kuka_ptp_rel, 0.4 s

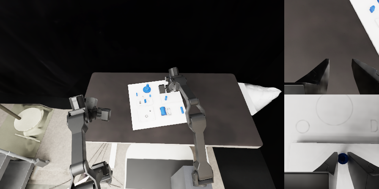R joints 11 142 124 -47 0 1, 572 -136 51, 43 9 -90, 19 -98 -1, 9. L joints 19 67 59 -44 18 21, 309 301 209, 66 -10 -75, -14 -99 0, 27. Camera -95 24 945, 57 4 -82, 3 -100 -3

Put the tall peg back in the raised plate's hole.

R: PTP_REL {A1 -0.04, A2 1.81, A3 5.69, A4 -5.06, A5 0.19, A6 -0.09}
R: GRIP(1.5)
L: GRIP(26.5)
